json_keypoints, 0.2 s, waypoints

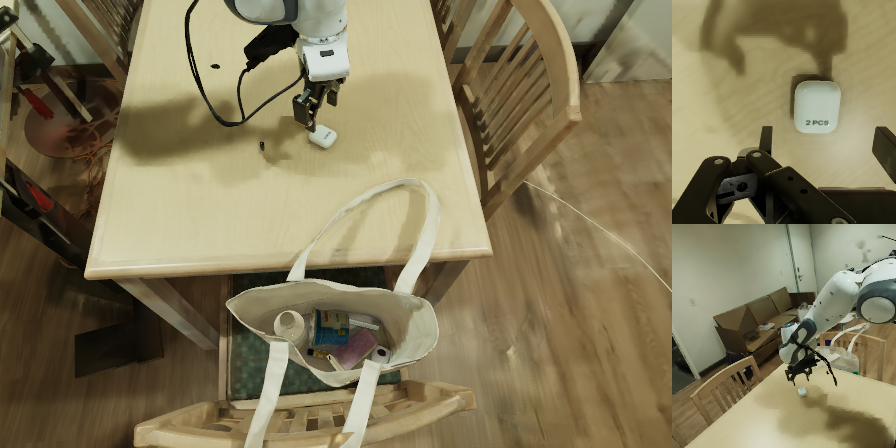R 699 -134 81, -1 0 -100, 74 67 0, 75. Camera 560 -702 740, 13 44 -89, 96 -27 1
{"arm": {"points": [699.6, -134.1, 200.5, 663.9, -165.8, 80.7, 734.0, -102.3, 80.4]}}

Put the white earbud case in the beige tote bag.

{"arm": {"points": [700.1, -128.3, 157.2, 666.0, -161.1, 37.4, 734.9, -97.6, 37.0]}}
